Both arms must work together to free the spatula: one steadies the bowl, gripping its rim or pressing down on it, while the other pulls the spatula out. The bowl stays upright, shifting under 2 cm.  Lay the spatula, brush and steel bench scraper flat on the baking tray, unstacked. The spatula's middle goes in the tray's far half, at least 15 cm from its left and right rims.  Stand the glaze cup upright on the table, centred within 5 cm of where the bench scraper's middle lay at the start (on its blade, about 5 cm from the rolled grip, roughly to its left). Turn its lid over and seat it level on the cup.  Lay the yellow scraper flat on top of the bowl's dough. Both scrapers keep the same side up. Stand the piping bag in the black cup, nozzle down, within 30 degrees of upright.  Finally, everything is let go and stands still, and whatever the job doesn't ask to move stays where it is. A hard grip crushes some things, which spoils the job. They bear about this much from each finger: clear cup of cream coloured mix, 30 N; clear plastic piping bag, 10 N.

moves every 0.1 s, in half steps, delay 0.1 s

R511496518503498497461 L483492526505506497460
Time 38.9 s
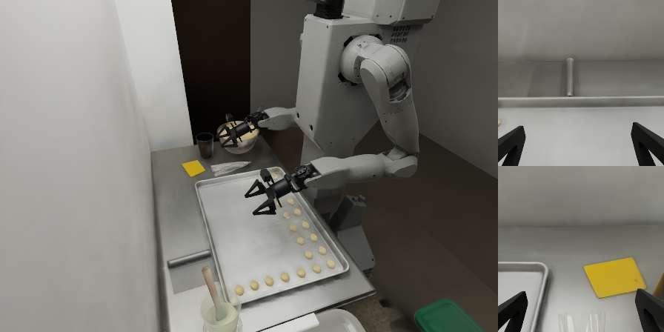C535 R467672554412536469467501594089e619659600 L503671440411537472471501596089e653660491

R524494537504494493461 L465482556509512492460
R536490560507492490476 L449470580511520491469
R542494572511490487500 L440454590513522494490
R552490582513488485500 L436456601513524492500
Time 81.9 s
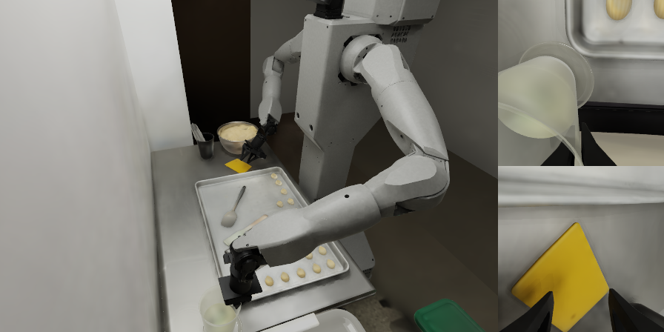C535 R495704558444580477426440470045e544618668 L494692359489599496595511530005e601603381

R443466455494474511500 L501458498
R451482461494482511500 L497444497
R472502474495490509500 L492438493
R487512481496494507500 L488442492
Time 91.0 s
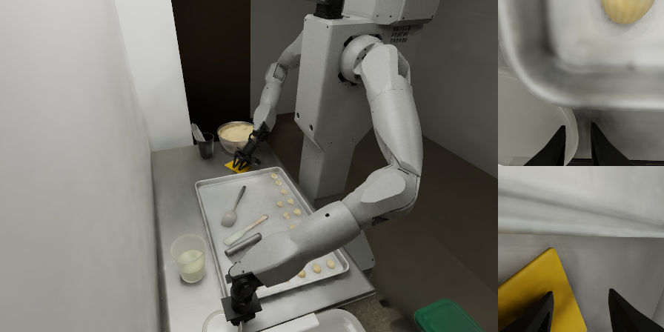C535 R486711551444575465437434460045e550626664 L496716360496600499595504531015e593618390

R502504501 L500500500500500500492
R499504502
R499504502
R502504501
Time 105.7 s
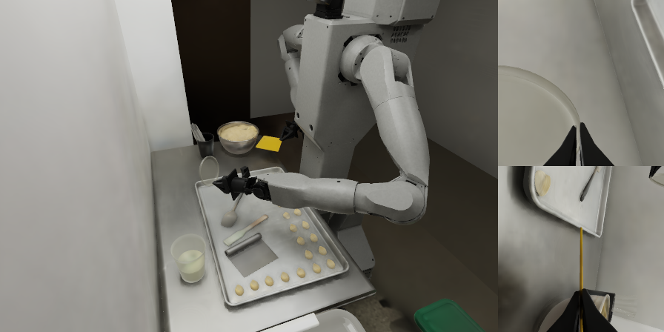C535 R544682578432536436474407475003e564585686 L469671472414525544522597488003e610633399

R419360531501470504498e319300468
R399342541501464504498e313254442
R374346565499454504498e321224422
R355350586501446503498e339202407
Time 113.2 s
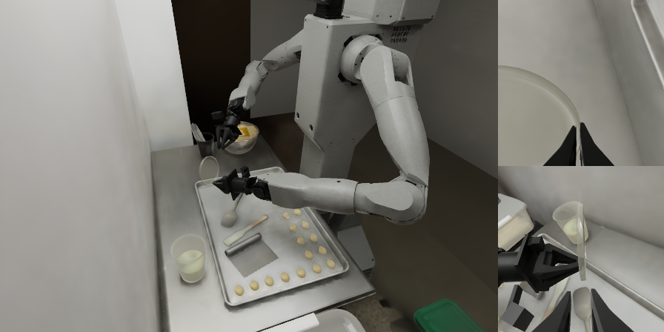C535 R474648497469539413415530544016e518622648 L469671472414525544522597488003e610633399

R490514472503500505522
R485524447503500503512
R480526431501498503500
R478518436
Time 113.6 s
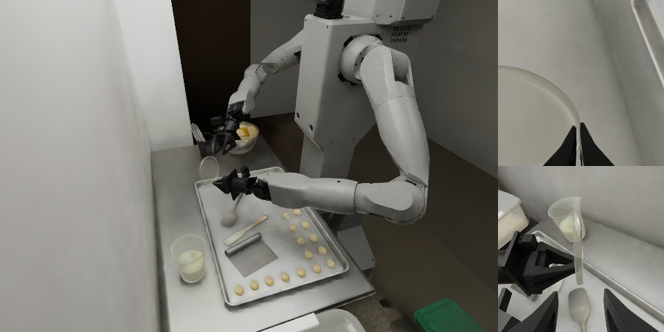C535 R472653492468541414415527545037e516626643 L469671472414525544522597488003e610633399

R482512450
R490504474
R495498490
R496496499
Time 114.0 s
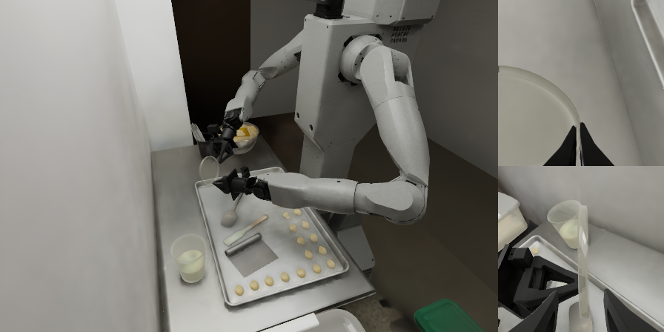C535 R470655483468540414414527544037e514631635 L469671472414525544522597488003e610633399

R496498499
hold
R498498499
R498498499
hold
R500500500500500500463
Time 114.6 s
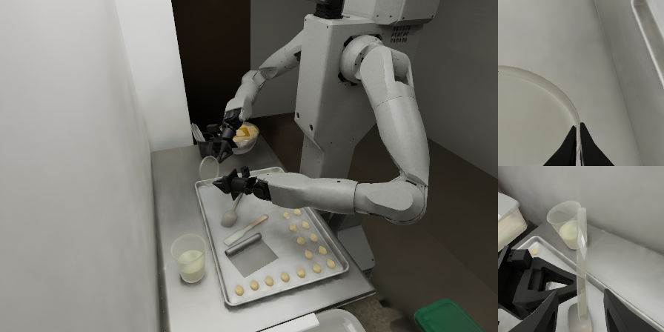C535 R469655483468540414414527544037e513631634 L469671472414525544522597488003e610633399

R500500500500500500463
R500500500500500500478
R503498499500500500494
R503498499500500500494
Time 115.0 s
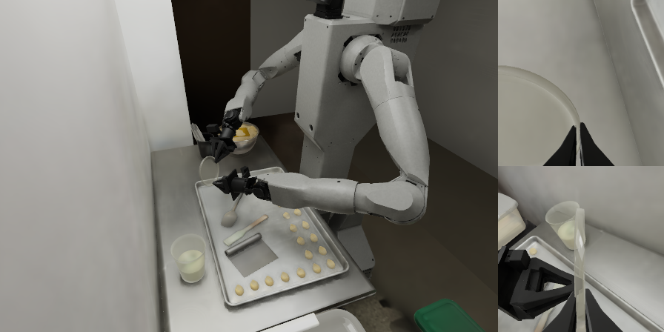C535 R469655483468540414414526544007e513631634 L469671472414525544522597488003e610633399

R502500501500500500494
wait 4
L499500502500500500520
L499500502500500500520
L500500500500500500515
hold
hold
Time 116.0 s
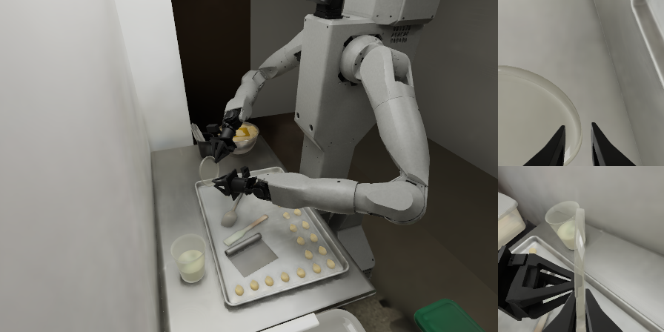C535 R469655483468540414414526544007e513631634 L469671472414525544522597488021e610632399

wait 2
L510496495
L523490488
L544482474
L556478461
R497502482505498512494 L549480444499498496500
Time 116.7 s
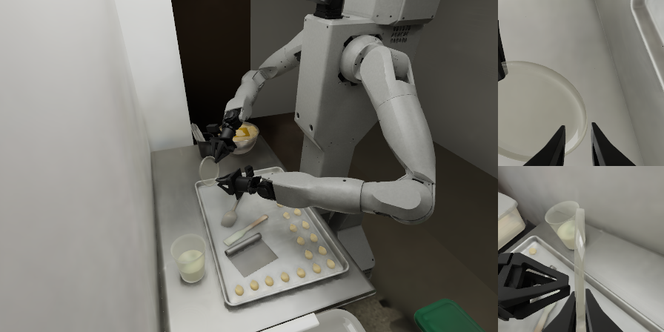C535 R469655483468540414414526544007e513631633 L475667469414524545521597488021e615627395

R494504467507494523494 L535484436496498492500
R491502443512490535494 L510486423494500492500
R486496426516488543494 L493490412495500490500
R484496411519486552494 L480492399493498489500
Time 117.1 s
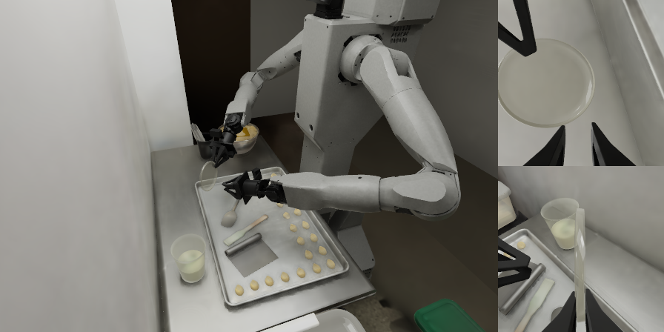C535 R468658476464541416409501540007e509631626 L480666455416531544528595486021e620617389

R480494403520486557494 L471488388493498489500
R482494400519486559494e458502402 L469484387493498489500
R480492399519484559494e460498401 L469484385491498489500
R485500401522484557494 L470484390493500489500e492482491
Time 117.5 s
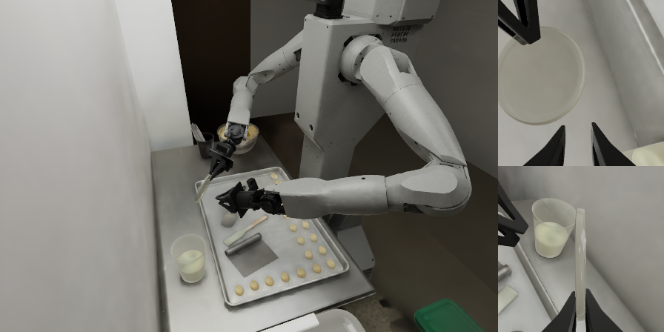C535 R464658458455536418414458528007e500631609 L475664434419540542536592482021e619611385

R485502401522484557494 L470484390493500489500e487488494
R482494400521484559494 L470488390493498489500
R478490398521486559494 L475494395494498487500
R478488398520486561494 L471486394495498490500
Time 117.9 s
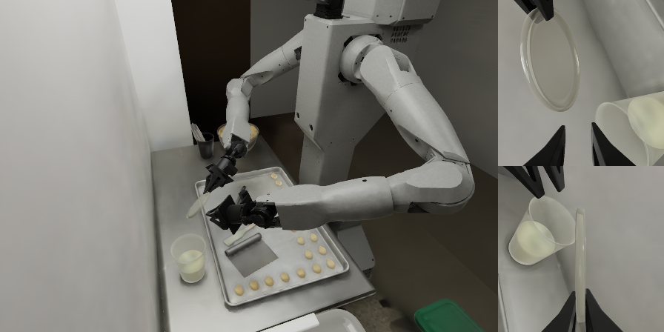C535 R462662440451532419437423508007e493627590 L470663413423549540544587477021e616608383

R482490398518484560494e483478394 L469482394495498490500
R485492403520484557494e496486400 L469482406494498492500
R487502408521488553494 L471482419496498494500
R493516424518490543494 L477486440497500495500
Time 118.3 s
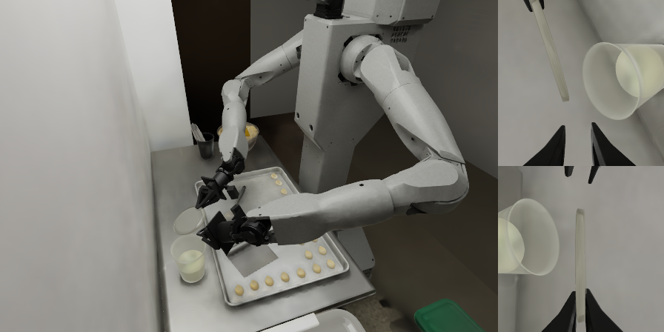C535 R459663422448523418474404490007e490624572 L466661393426557537550582474021e611607383

R493516437511492533494e519510433 L481488454499500496500
R497526463505494518494e534538465 L486490477
R500550487 L492492493
R508552502 L497496501
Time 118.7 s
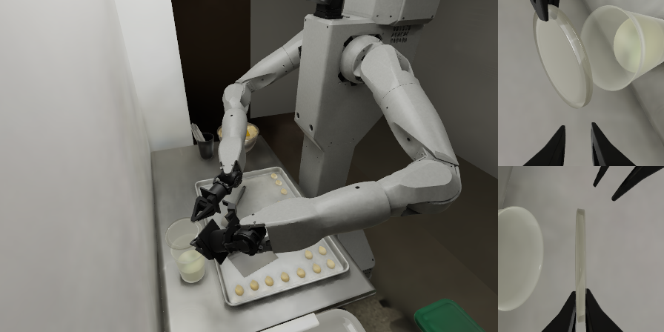C535 R457663413448517416492401486007e493624562 L464660387427559536552581473021e608607383

R508528502 L499498504
hold
R497488495
R497490495
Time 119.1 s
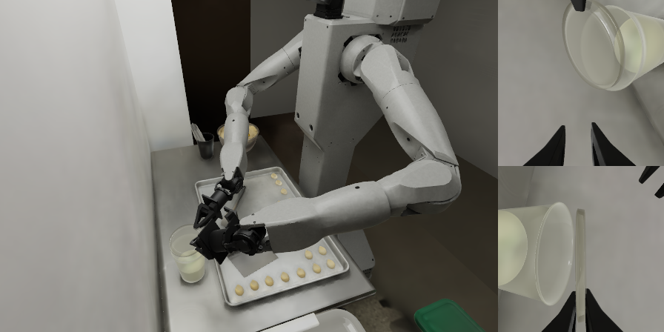C535 R458672415448520417490402483007e495627562 L463660387427558536552581473021e608607383

R501494496
hold
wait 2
R514500494499500504494 L485506508
R529500488497500510494 L470514516
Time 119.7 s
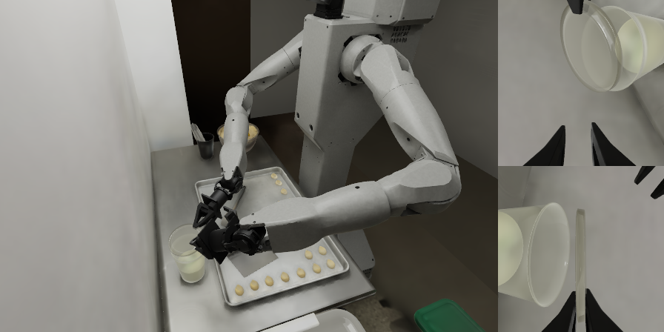C535 R458671414448519417490402484007e495627561 L463660387427558536552581474021e607608383

R533510488498498508494 L444522530
R531522489501498504494e535540496 L431534539
R517526499e534542505 L435540538
R511528506 L445540533
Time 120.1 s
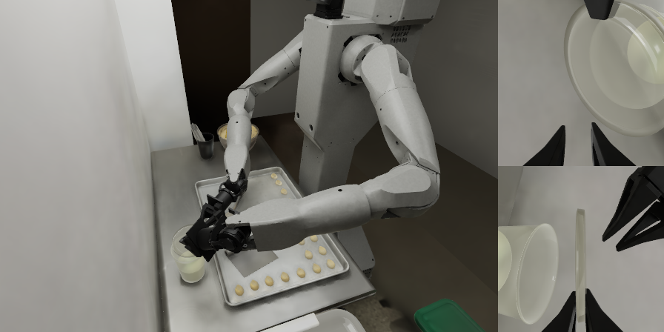C535 R462668411448513416497401486007e497630560 L453664393427558537552581474021e599614387

R506520506 L465544518
R499508504 L480544504
R497506503e511512506 L492526498
R497506503e511512506 L499510497
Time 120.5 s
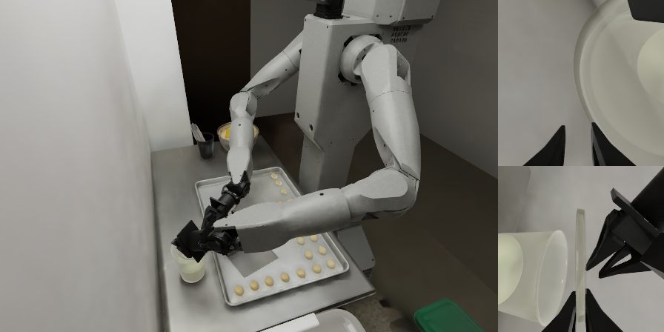C535 R464671411448515416495401485007e500633560 L446672397427557538551582474021e591620391

R499502504 L502502494
R501504503 L504506495
L504506495
L504504495
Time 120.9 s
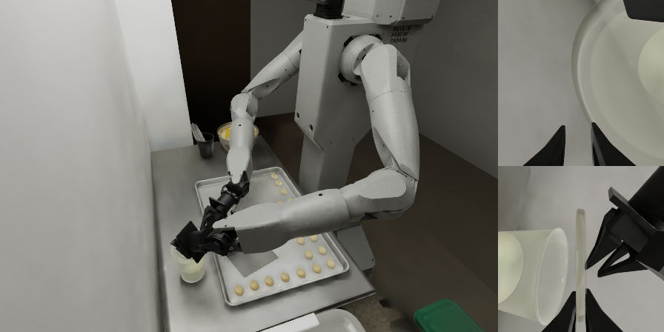C535 R464671411448515416495401485007e501634560 L446672397427557537551582475021e591620392

L503504497
L503504497
hold
hold
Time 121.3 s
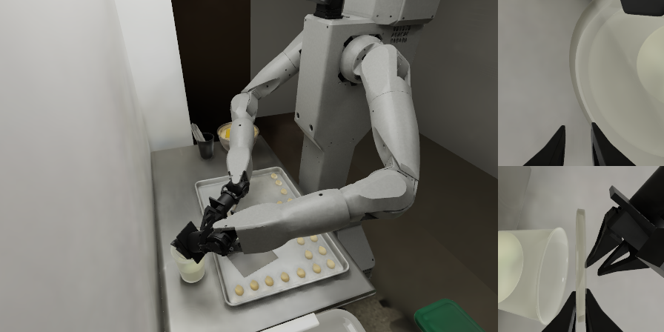C535 R464671411448515416496401485007e501634560 L446672397427558537551582474021e591620392

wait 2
R494508504 L500508500
R491516510 L500518500
R493514510 L500516500
R496508507 L499506502
L496498505
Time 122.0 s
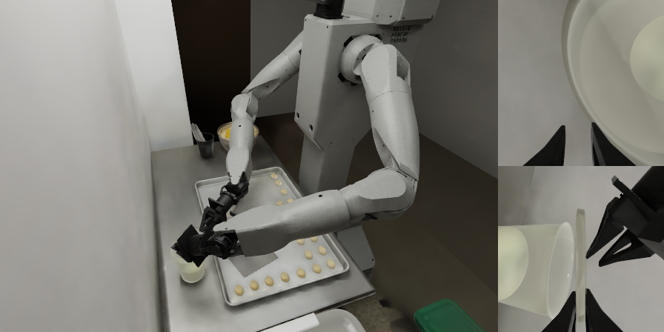C535 R463674413447516416495401485007e501635561 L446674395427558536552581474021e591620392

L497498503
L499500504
L498500506
L497498503
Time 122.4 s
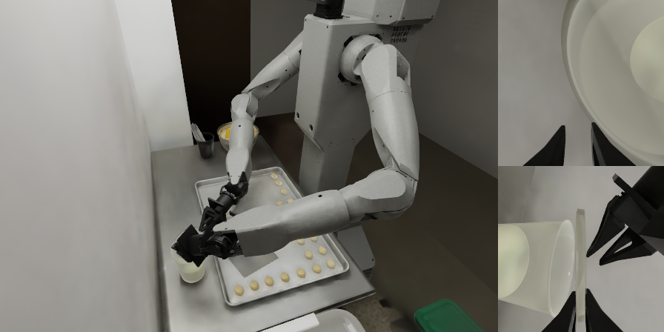C535 R462674413447515416495401485007e501635561 L446674395427558536552581474021e591620392

hold
hold
hold
hold
R500500500500500500514 L500508500
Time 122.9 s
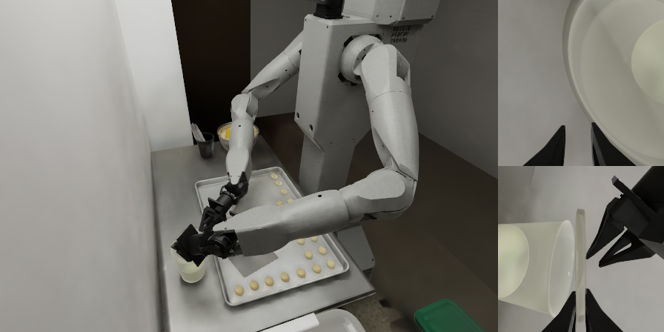C535 R462674413447515416495401485007e501635561 L446674396427558536552581474021e590621392

R500500500500500500507 L500518500
R498500499500500500505 L500522500
L502524501
Re510510501 L504516501
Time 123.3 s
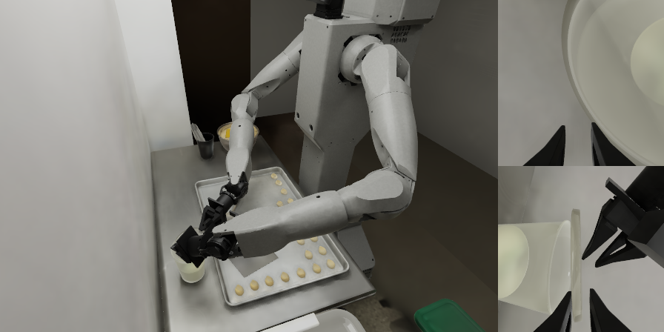C535 R462674413447515416495401485014e502635561 L446677396427557537551582474021e590621393

Re510510503 L504510501
R506508506 L503506499
R511510512 L503504499
R510506514 L503504499
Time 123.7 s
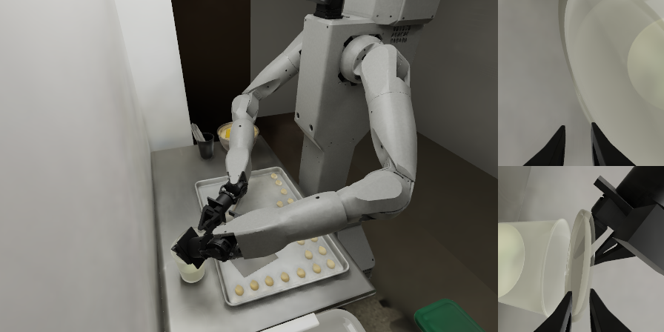C535 R462673413447514416496401485014e502636562 L446677396427557537551582474021e590622393

R507502517 L502504501
R509500518
R512498521e509516524
R515498526e511518531
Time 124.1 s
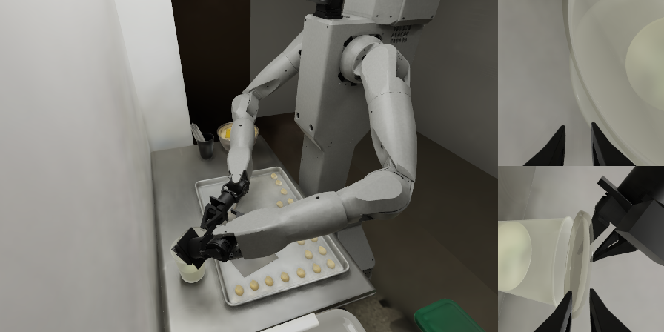C535 R464674416448515416496401485014e502637566 L446678396427558537551582474021e590622393

R519504531
R519500538
R522492543
R518490537
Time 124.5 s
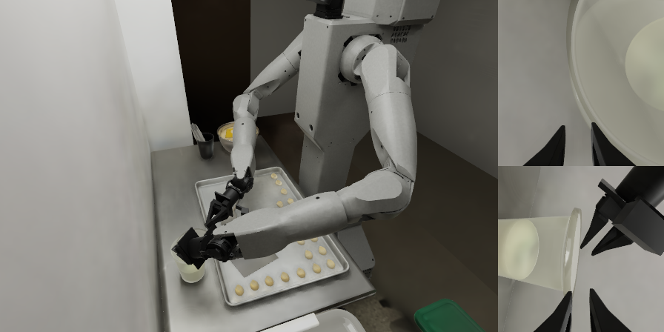C535 R468673423447515416495401486014e503639572 L446678396427558537551582474021e590622393

R516494530
R508498515
R503496503e508510507
hold
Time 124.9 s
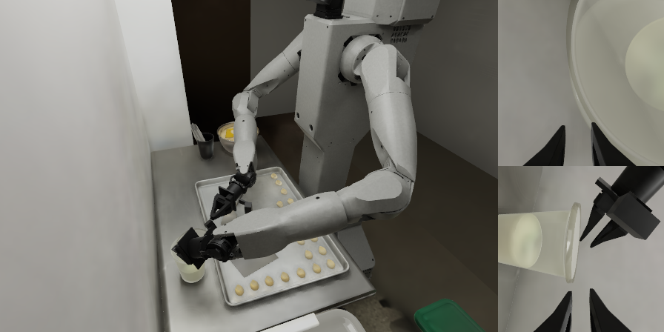C535 R470672427447515416495401485014e502639577 L446678396427558537551582474021e590622393

hold
hold
R498494499
R498496499
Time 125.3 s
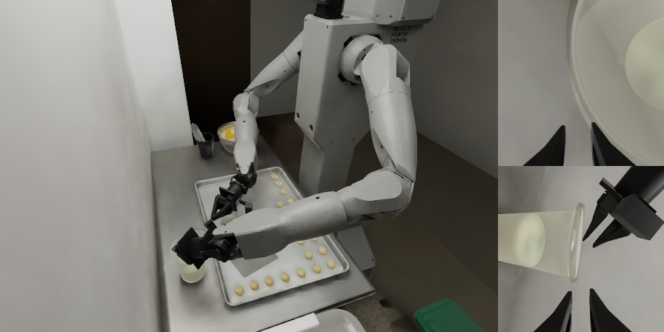C535 R471673427447516417495401485014e503640577 L446678396427558537551582474021e590622393

hold
hold
hold
hold
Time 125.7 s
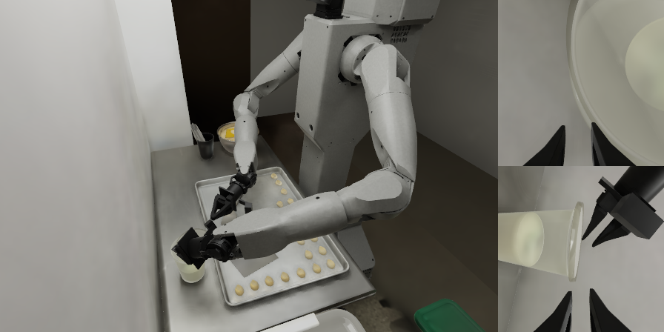C535 R470673427447515417495401485014e504640577 L446678396427558537551582474021e590622393

hold
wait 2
R505496510500500500522 L500492500
R512492521500500500522 L500486500
R523486533498498499512 L501476498
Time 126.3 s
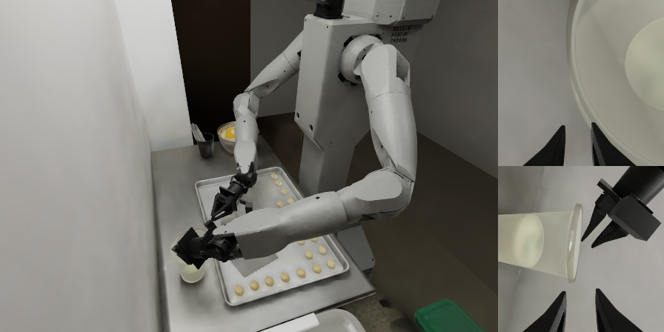C535 R473671427448515416495401485034e503640579 L446678396427558537552581473021e590621393

R521488545 L499468497
R522490551 L502458492
R524488550e511508552 L504450489
R523492539e514510542 L528440478
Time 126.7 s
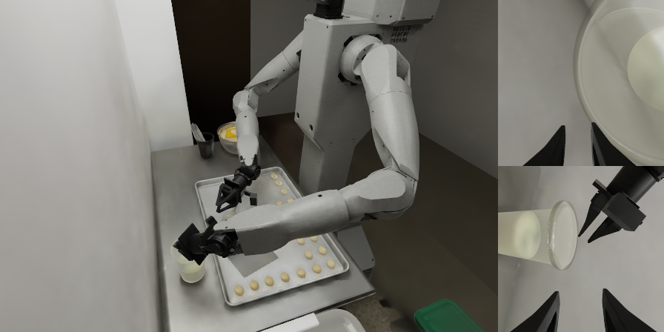C535 R476668435448514416496401486035e503639586 L447674397428559537552581473021e592620391

R523500535 L551436464
R508498520 L571424449
R502496507 L586430441
L572448454
